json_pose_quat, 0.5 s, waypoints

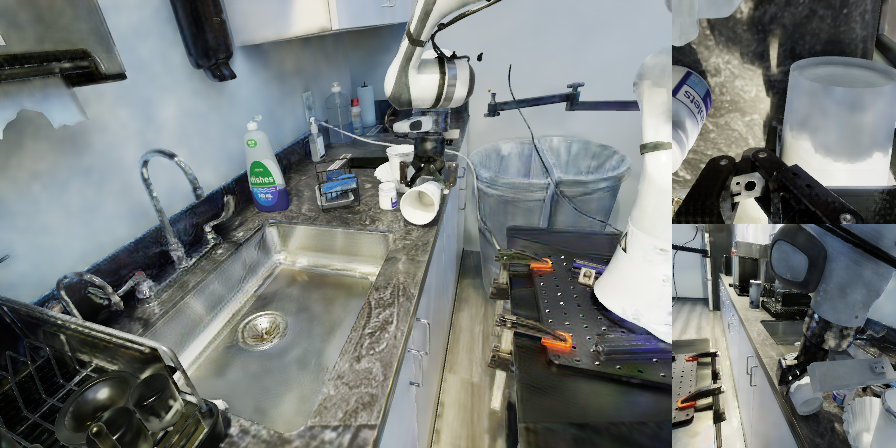R 388 -232 37, 3 27 -96, -99 12 0, 75. Camera 277 564 431, 37 -80 -48, -93 -35 -14
{"arm": {"position": [0.388, -0.232, 0.037], "rotation": [0.102, -0.657, 0.741, 0.092], "gripper": 0.075}}

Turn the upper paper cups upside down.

{"arm": {"position": [0.370, -0.280, 0.037], "rotation": [0.107, -0.610, 0.781, 0.087], "gripper": 0.074}}
